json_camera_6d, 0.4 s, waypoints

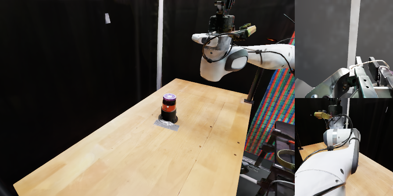R 248 -373 423, -4 -85 -52, 63 -43 65, 18. Camera 473, 0 -88 -48
{"arm": {"position": [0.248, -0.373, 0.423], "rotation": [0.779, 0.303, -0.549, 0.626, -0.429, 0.651], "gripper": 0.018}}

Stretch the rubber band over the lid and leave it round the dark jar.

{"arm": {"position": [0.269, -0.385, 0.455], "rotation": [0.769, 0.303, -0.563, 0.630, -0.210, 0.747], "gripper": 0.008}}
